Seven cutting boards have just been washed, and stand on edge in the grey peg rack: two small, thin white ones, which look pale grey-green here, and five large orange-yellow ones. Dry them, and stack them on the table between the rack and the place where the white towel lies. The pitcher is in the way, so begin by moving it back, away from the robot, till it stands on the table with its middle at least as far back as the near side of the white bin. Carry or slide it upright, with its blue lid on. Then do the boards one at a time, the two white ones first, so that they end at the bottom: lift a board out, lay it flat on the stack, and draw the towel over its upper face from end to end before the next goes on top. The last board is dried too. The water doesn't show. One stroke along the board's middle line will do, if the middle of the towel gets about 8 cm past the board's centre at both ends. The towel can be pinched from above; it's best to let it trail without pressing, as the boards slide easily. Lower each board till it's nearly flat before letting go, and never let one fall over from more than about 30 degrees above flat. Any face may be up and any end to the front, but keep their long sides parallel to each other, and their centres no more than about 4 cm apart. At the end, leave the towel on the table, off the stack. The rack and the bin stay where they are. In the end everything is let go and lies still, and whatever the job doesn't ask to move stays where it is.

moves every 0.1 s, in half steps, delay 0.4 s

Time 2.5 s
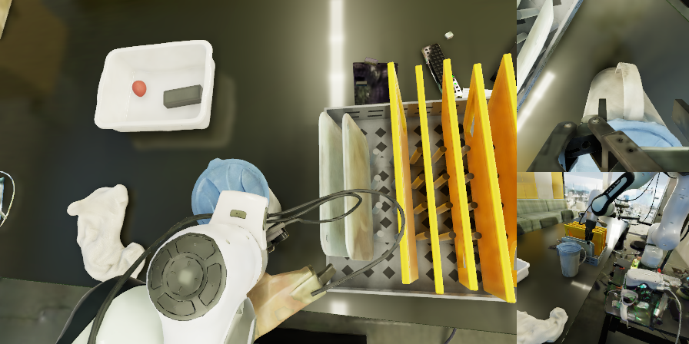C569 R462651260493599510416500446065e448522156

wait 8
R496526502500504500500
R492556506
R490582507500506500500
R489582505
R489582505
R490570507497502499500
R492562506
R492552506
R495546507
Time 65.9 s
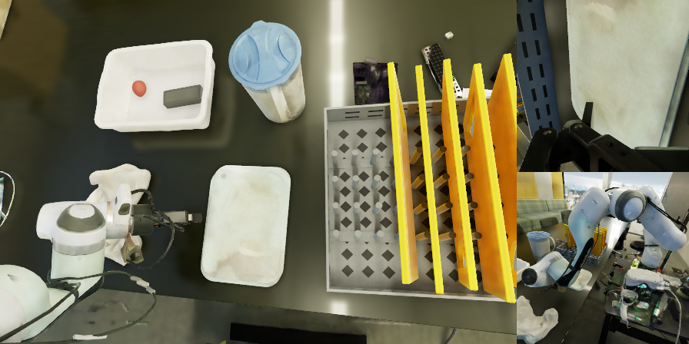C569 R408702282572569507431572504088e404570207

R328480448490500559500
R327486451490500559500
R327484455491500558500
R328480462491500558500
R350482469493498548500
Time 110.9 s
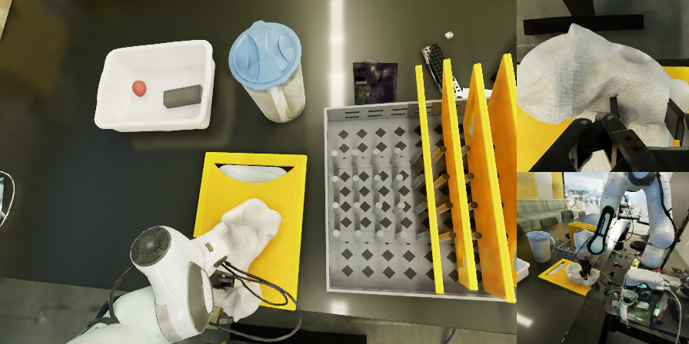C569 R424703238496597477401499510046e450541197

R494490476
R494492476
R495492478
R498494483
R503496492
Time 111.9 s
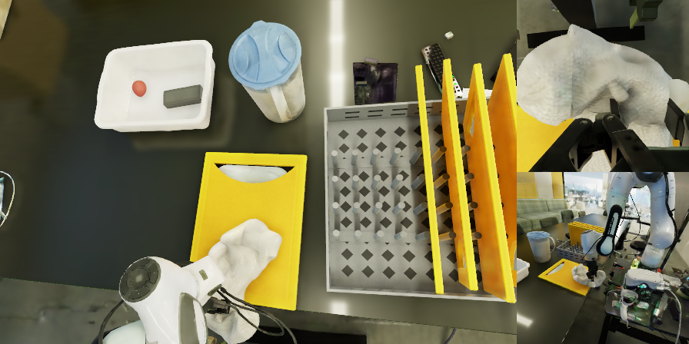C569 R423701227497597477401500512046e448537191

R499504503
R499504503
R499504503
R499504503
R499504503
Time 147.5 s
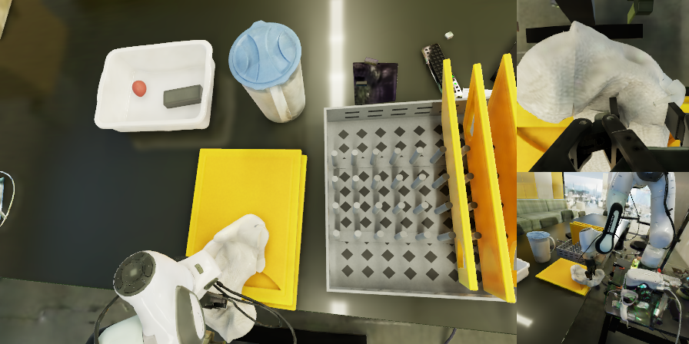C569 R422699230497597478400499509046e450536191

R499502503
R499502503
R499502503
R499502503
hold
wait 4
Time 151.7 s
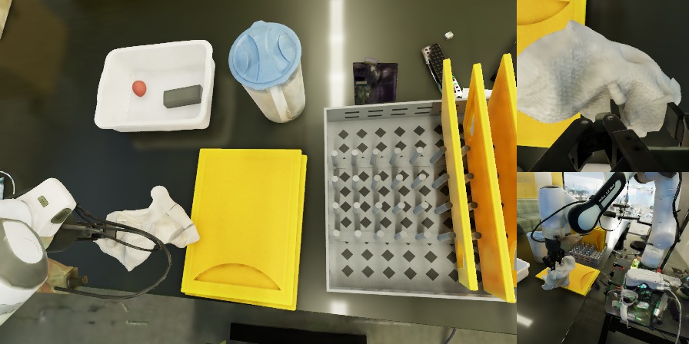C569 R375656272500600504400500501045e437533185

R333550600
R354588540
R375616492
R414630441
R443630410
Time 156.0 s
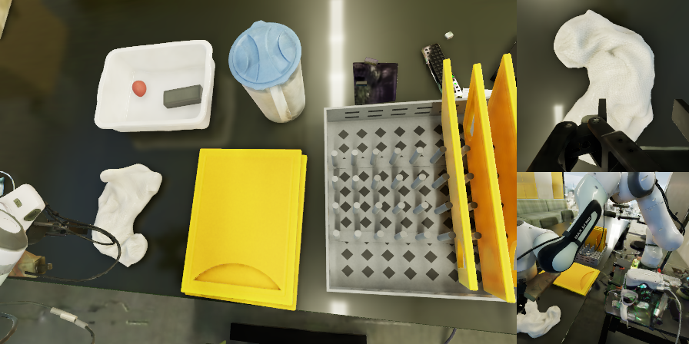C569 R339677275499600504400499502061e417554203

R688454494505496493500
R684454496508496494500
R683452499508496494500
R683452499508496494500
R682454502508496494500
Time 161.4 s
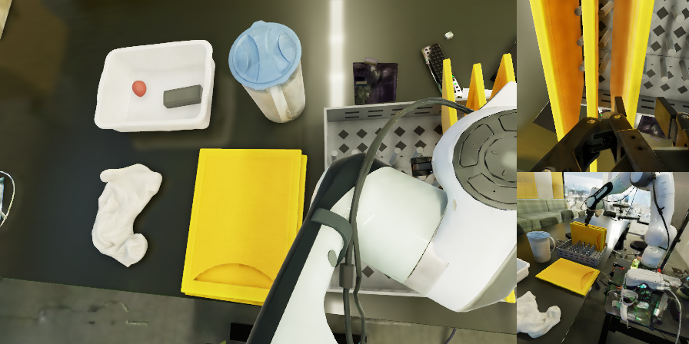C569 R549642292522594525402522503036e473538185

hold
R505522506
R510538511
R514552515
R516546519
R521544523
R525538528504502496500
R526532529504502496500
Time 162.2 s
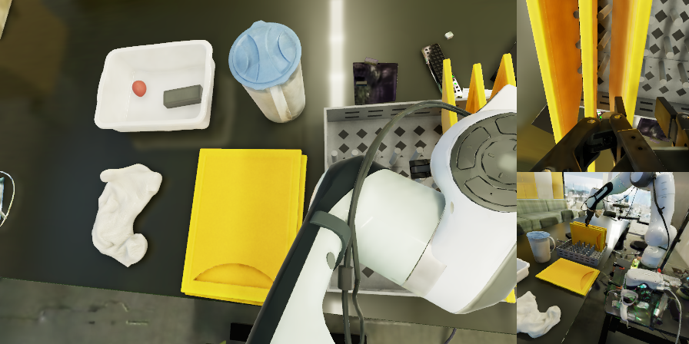C569 R548644292521595524402522502036e473539185

R525530532506502495500
R525528532507502496500
R523528533507502496500
R523528533505502497500
R523526531505502497500
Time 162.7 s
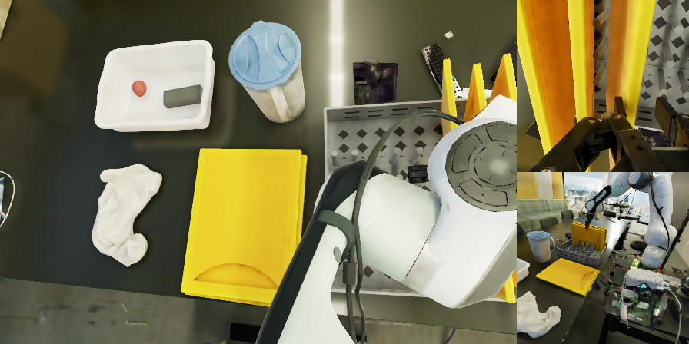C569 R549650291521595523402521502036e475541187

R523520531505502497500
R522514529505502497500
R521510528505502497464
R520508526505502497464
R519508524505502497468
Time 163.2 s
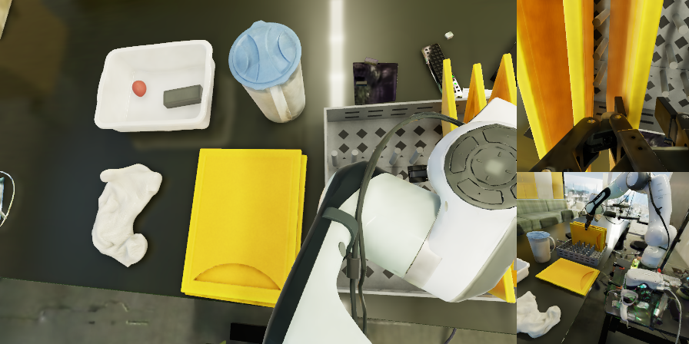C569 R549654292521595523402521501036e476543189

R514510524505502497478
R505512522504502498487
R503512523504502498488
R503512523504500498488
R503512523504500498488
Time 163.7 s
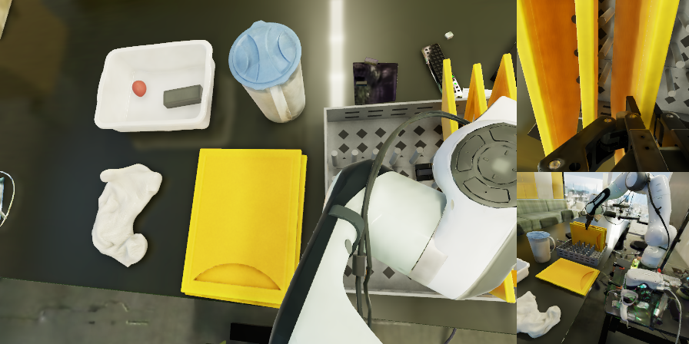C569 R552654293522595523402522502013e477543189

R503512523
R503512523
R503512523
R503512523
R503512523
R503512523
R503512523
R503512523
R503512523
R503512523
R503512523
R503512523
R498482523
R491452522
R482400522
R472348523
R452300520
R433266514506502495490
R391294497507502487490
R354340482506502481490
R324402466504502478490
R307448452503502476490
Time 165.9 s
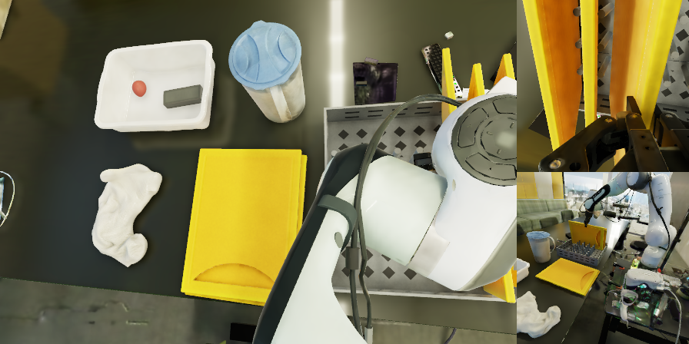C569 R549643295522595522402522502013e474541188

R308470445504500473490
R317472445508500471490
R324464450510498470490
R329456455511498470490
R331452458511498470490
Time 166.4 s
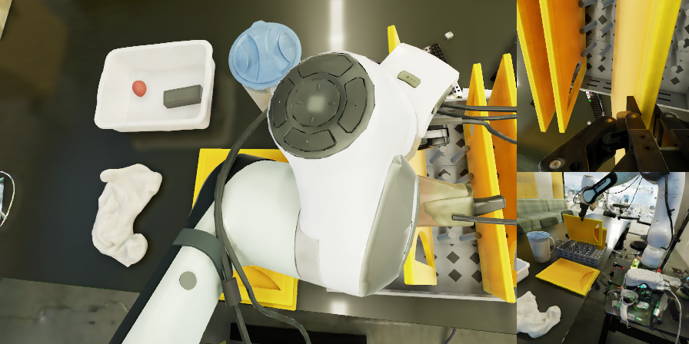C569 R521627295532593521405532501013e459530177

R330452456510500470490
R333452455509500469490
R339452456508502467490
R344458462507502465490
R349466467508502462490
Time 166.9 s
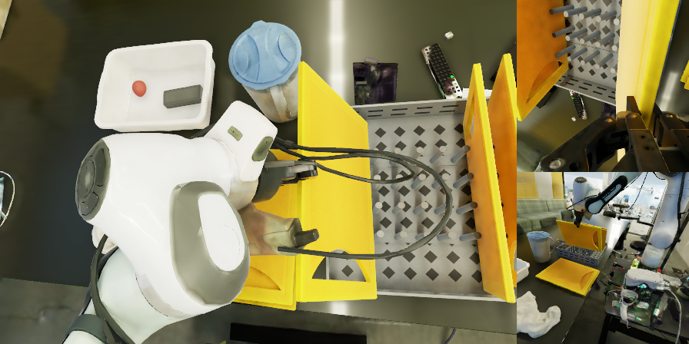C569 R485632289545587521411546500013e448525169

R357488479506500459490
R363512491507500456490
R376542507505502453490
R385564525505502453490
R398584538504502451490
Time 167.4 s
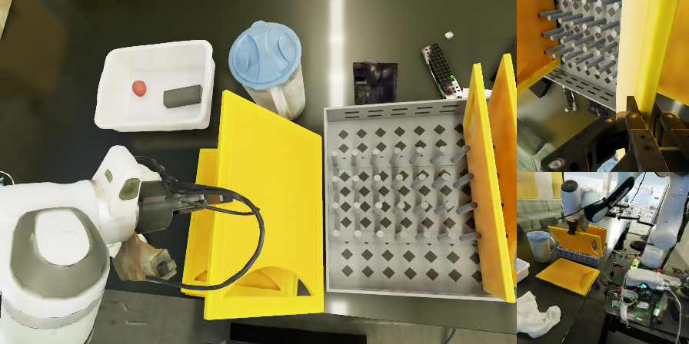C569 R450635281558579522419559500013e440525168

R407596547504504451490
R430590547504504451490
R447578542505504453490
R467562537505504453490
R481546534506504454490
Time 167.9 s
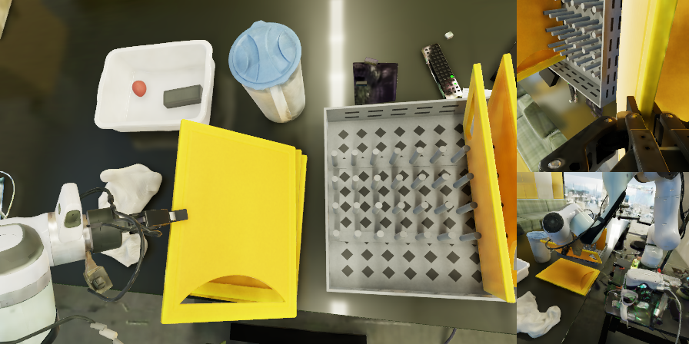C569 R424652277573564524434576498013e430535186

R488540529504504455490
R488546524502504456490
R488554520501504457490
R486564516502504459490
R488558515500504464490
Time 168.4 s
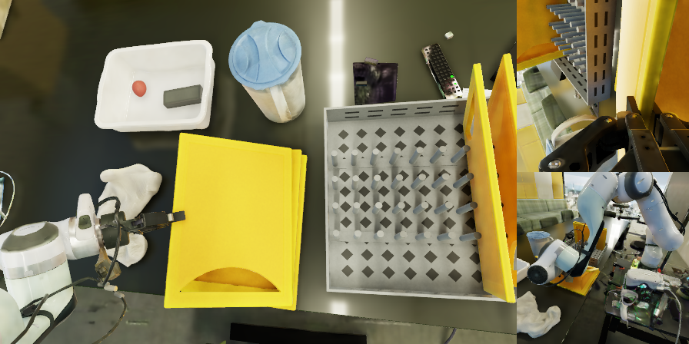C569 R412676281584548524451587499013e416559206

R491552513501504470490
R497538515500504478490
R501528515499504480490
R503520514500504482490
R503518514498504483490
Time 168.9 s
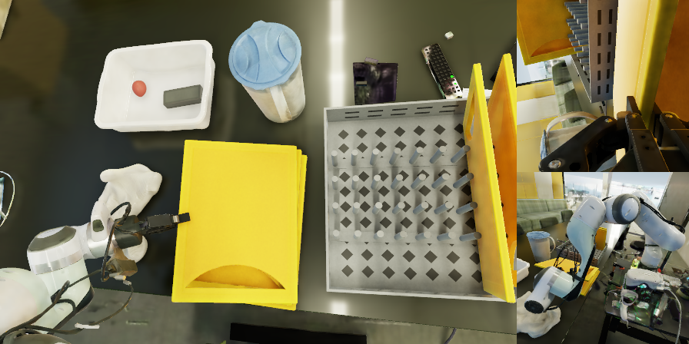C569 R409691281592530525469595499013e404580211

R501508511498504487490
R496498511497502490490
R496488509498502501514
R496482509499502512513
R496480509498502523532
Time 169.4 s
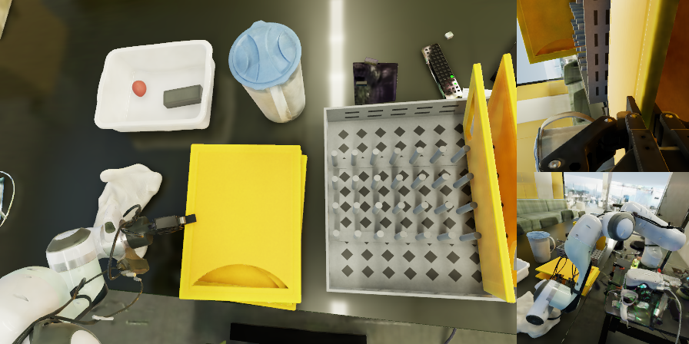C569 R409700282594522524477597501013e399593211

R496472506499502534523
R497464499500504540535
R498456492499504543526
R495456485498502541536
R492458479499502538527
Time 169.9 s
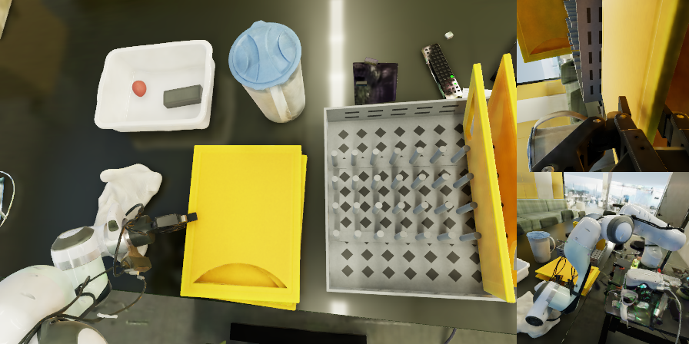C569 R409703284593526525474596500033e400595212

R486464478499502530523
R483468475498502523514
R488470477498502514505
R492480475496502511500
R501490475497502508500
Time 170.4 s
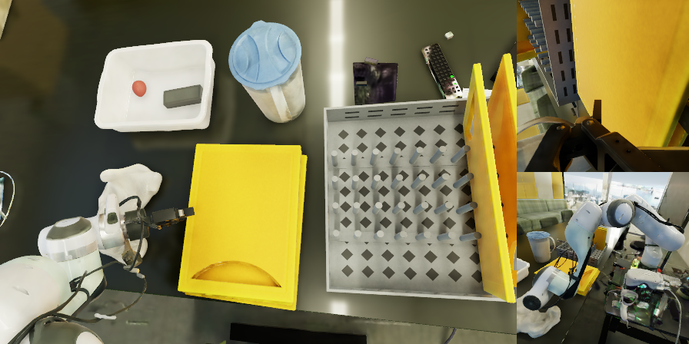C569 R407703286585547524451587501078e407583214

R506498477496502506500
R507500478496502506500
R506498481496502504500
R503494485496504504500
R502492490
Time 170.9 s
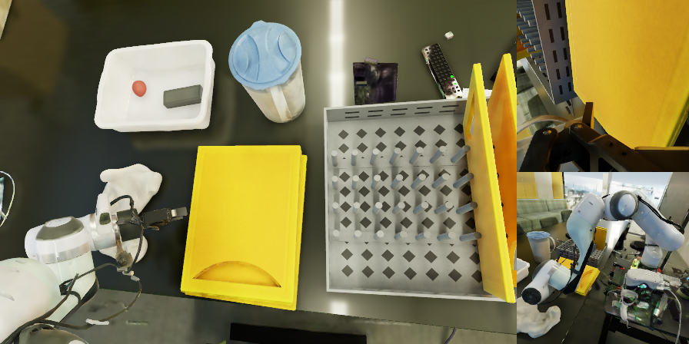C569 R405699286581552525446584502088e410576213

R499494494
hold
hold
R500504500
R499504503
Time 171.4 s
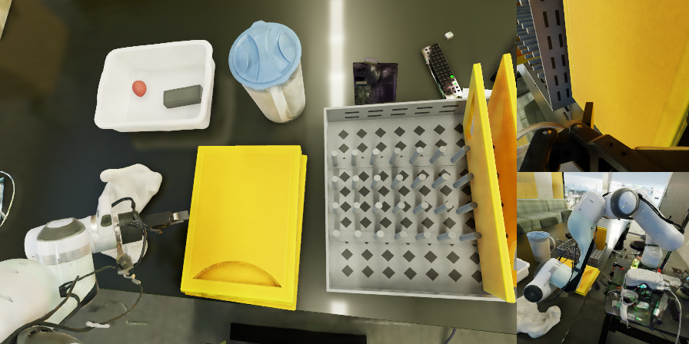C569 R405699284581554523444583501088e411574213

R499504503
R499504503
R499504503
R499504503
R499504503
R499504503
R499504503
R499504503
R499502503
R498502505
R498500505
R498500505
hold
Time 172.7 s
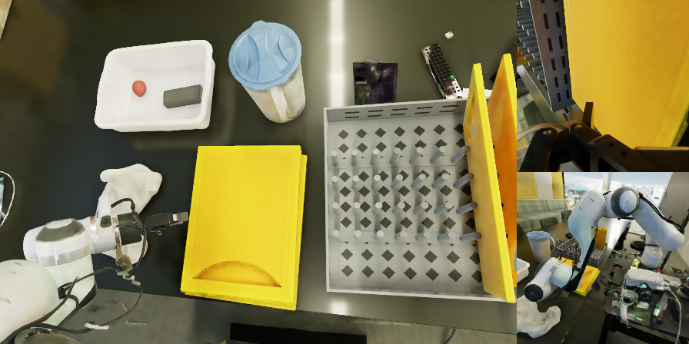C569 R405699283581555523444583501088e411574213

hold
hold
hold
hold
R482472500499500512500
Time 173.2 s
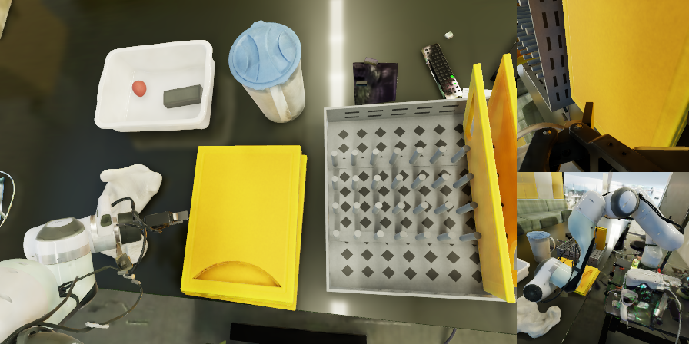C569 R405699283580555523443582501088e411574213

R462448501496502522500
R422420497490504543500
R393396492488506560500
R362406480486506570500
R348426465485506573500
R336462451485506573500
R329492441484506571500
R326508440484506571500
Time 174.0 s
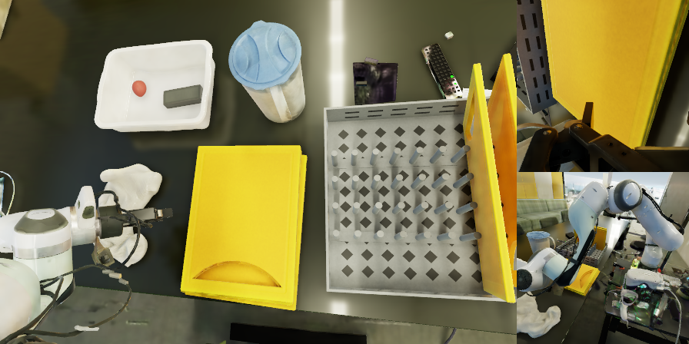C569 R392692285568571518428569499088e414568211

R324512441483508569500
R343516447484506562500
R360518454486506552500
R394526464489504537500
R417530473492504524500
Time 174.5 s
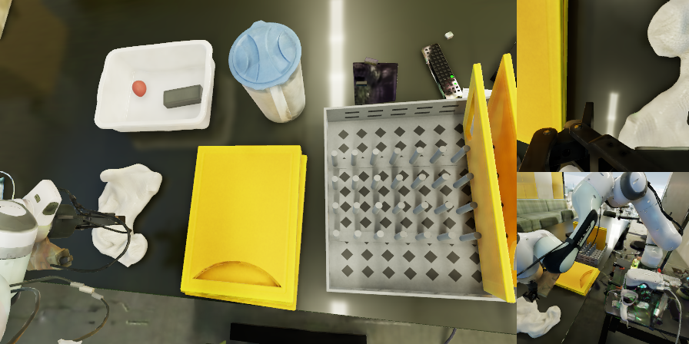C569 R358685279528596508404528499088e420561209

R446522482496502513500
R466514490496502506500
R478504493
R486498494
R489496492
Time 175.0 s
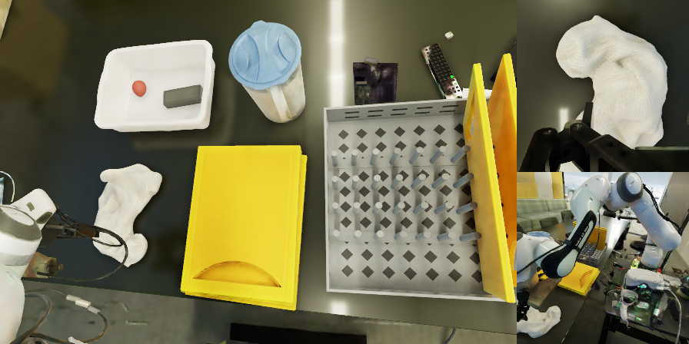C569 R336689272502600501400502500088e421564212

R490498489
R493498490
R496500493
R500500496
hold
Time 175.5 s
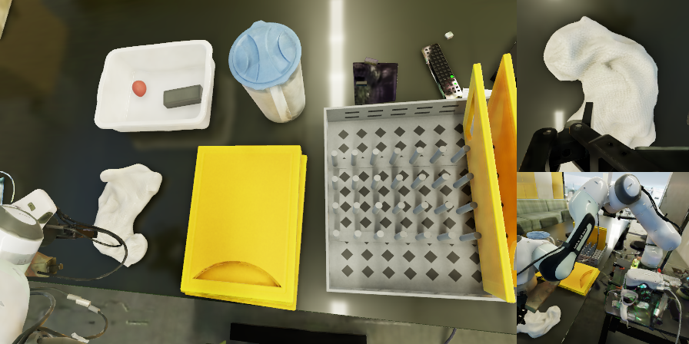C569 R334690272500600500400500501088e420567213

hold
hold
hold
hold
hold
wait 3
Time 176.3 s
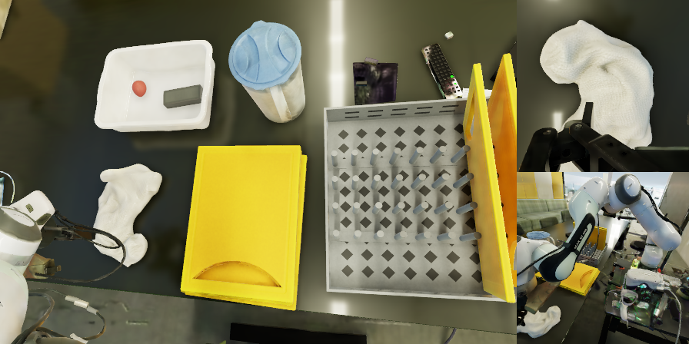C569 R333690271499600500400499501088e420567213

R504528498
R504558500500504500500
R505598502500506500500
R504626507503508501500
R496628513505506502500
R490618516506504504500
R486596521506502504500
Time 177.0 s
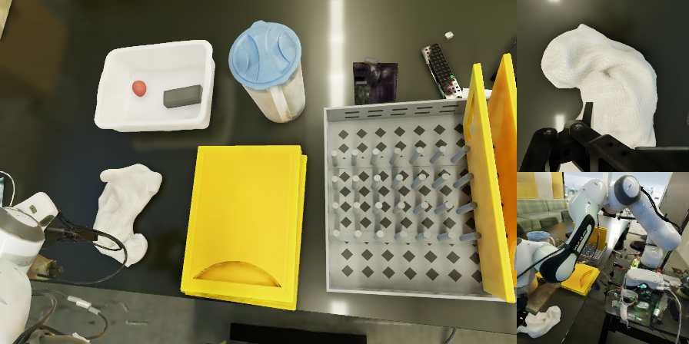C569 R334693270500600498400500503088e419569214

R485580523509500504500
R486550525509500504460
R488530524508498503460
R490518521508498503460
R493520513507498501460
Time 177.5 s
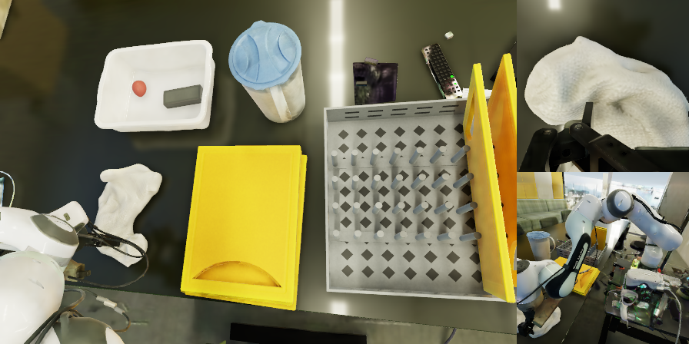C569 R335714268501600496400501507088e415579216

R498526505505498502460
R504534498504498500460
R508540494502498499460
R509540495502498499460
R509540495502498499460
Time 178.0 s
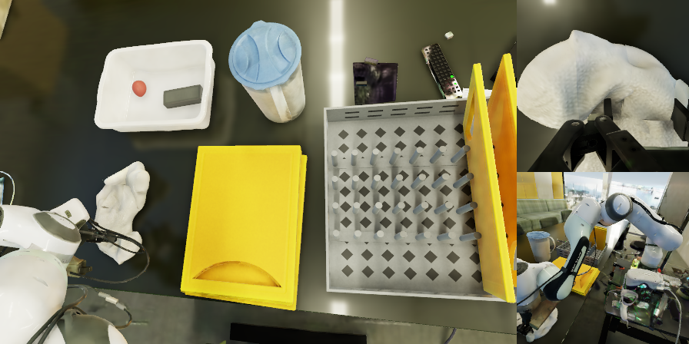C569 R333714272499600499400500507053e414582217

R509538495
R509538495
R509538495
R509538495
R509538495
R509538495
R509538495
R509538495
R509538495
R509538495
R509538495
R509538495
R515508499
R521478501
R531426504502496499490
R542374508
R552328510502494499490
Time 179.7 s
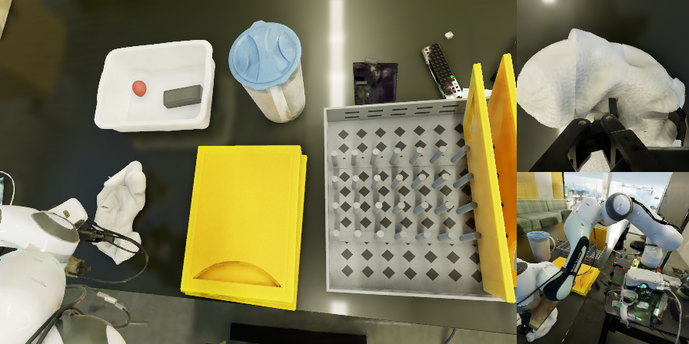C569 R333714272499600499400499507048e414581216

R557298507502490499490
R567292504501490497490
R574298500500488496490
R595316510500488496490
R611334520501488497490
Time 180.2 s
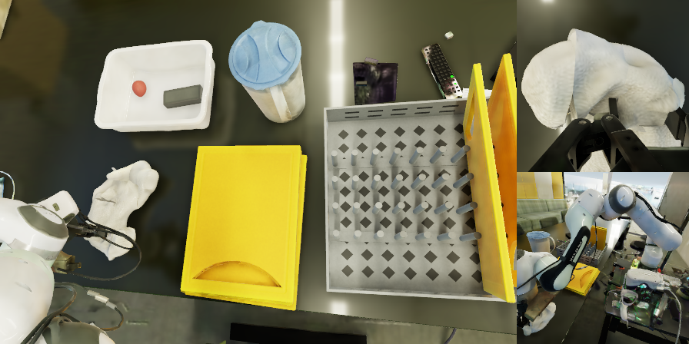C569 R335700275498600500400498508048e418573215

R639370539501488497490
R658398554501490497490
R672438565501490497490
R675464570501490497490
R674484573499490498490
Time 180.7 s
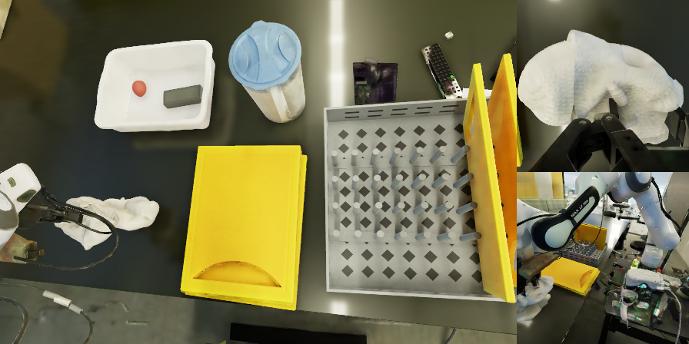C569 R346664281498600500400498506047e428553206

R673494576500490500490
R670494579500490500490
R667490586502490499490
R664492589500490500490
R661496591500490500490
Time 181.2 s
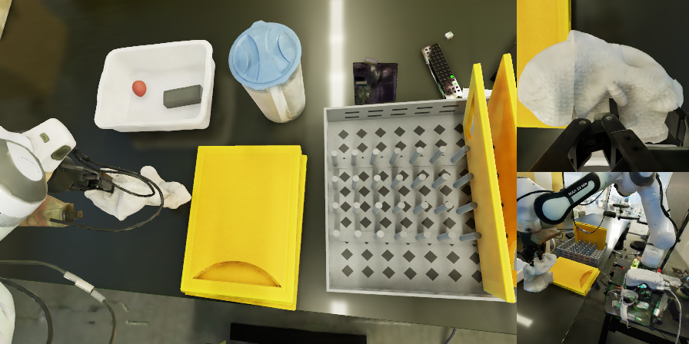C569 R377654295499600500400499503047e440546202

R657526575495492503490
R655554558490494503490
R618598507484498504490
R581630466479502504490
R539644440479504504490
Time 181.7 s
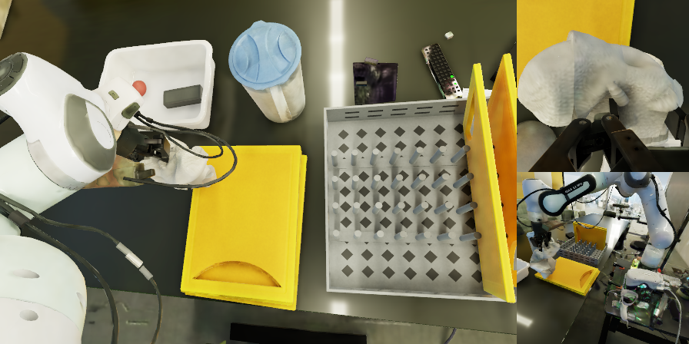C569 R409653310501600500400501501047e449548204

R514644430479504504490
R502636438484504504490
R500632446487506502490
R499614431491506500490
R495614406493506499490
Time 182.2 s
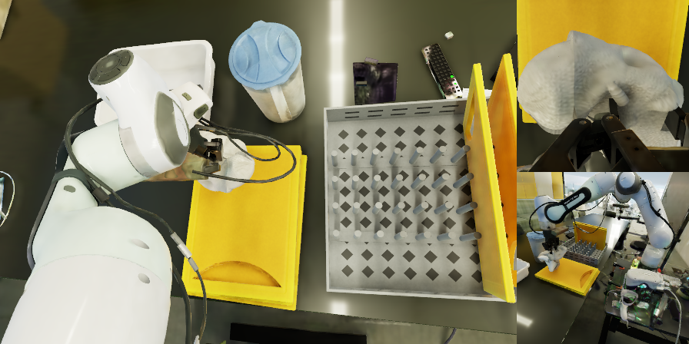C569 R428673307499599487400500504047e455556210

R490600384496506500490
R486592361
R485580346
R488564340504502504460
R499532343505502502460
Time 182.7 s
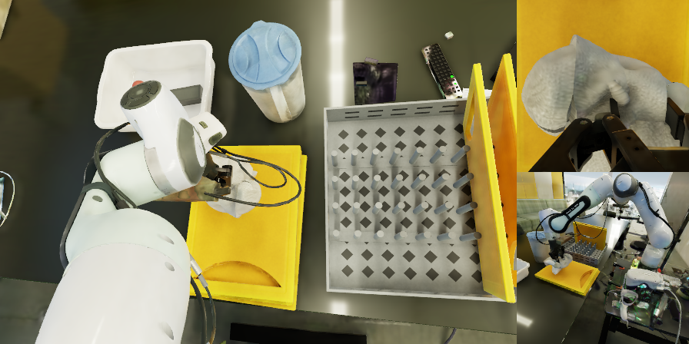C569 R428685295499597477400501506046e456558211

R508506343506502499464
R512498339504502500468
R510494338504502500470
R506494335504502500471
R504494336504502498471
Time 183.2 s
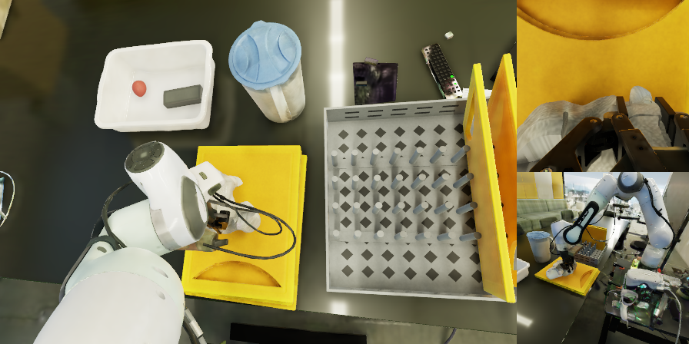C569 R423697271497597476400499507032e456551206

R504494352
R505492369
R508492415506504499490
R510488454509504500490
R512486480507504501490
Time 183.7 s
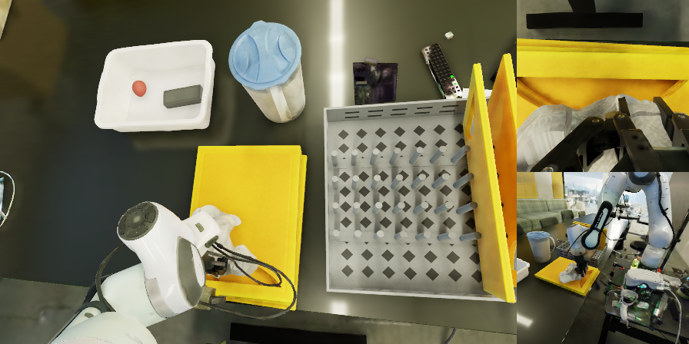C569 R422697245498597475400499506030e453541196

R510490488505502502490
R508492494505502502490
R507494496505502502490
R507494496
R505494497
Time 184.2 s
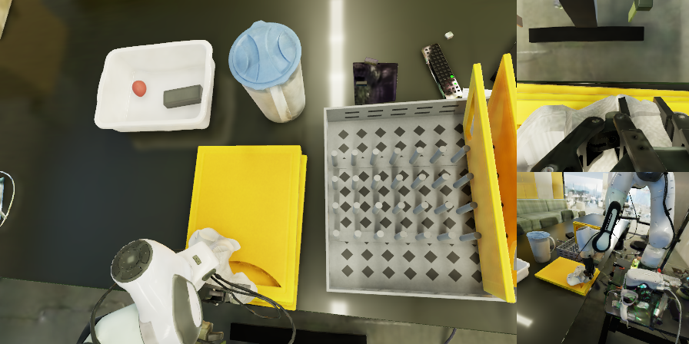C569 R422697232498597475400500507030e451536191

R504494498
R501496502
hold
hold
hold
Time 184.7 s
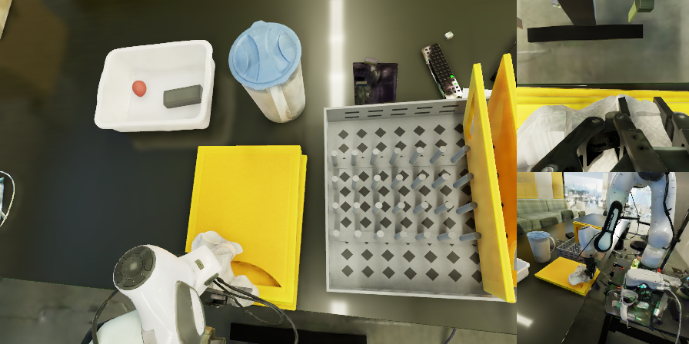C569 R423696231497597477400499509030e452535189

hold
hold
hold
hold
hold
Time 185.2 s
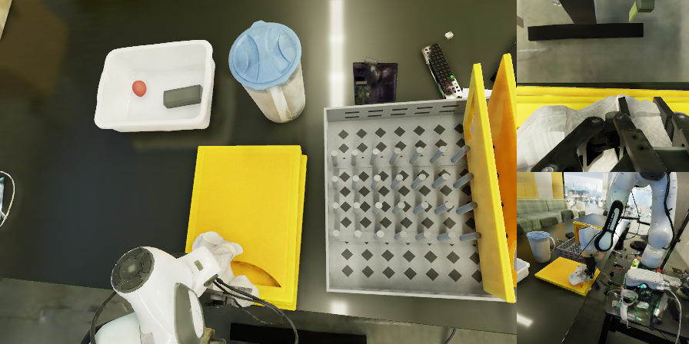C569 R423696232497597478400499508030e451535188

hold
hold
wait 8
R499502498500500500475
R501502497500500500478
R501502497500498500481
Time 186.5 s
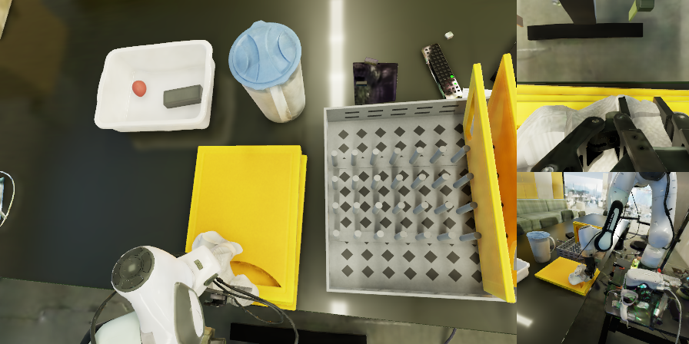C569 R423696232497597478400499508028e451535188

R500502496499498498486
R500502496499500498486
R500502496499500498486
R500502496
R500502496
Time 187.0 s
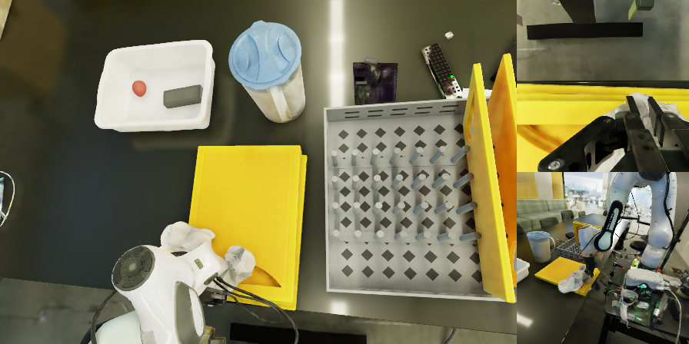C569 R423696232497597478400499508015e451535189

R500502496
hold
hold
hold
hold
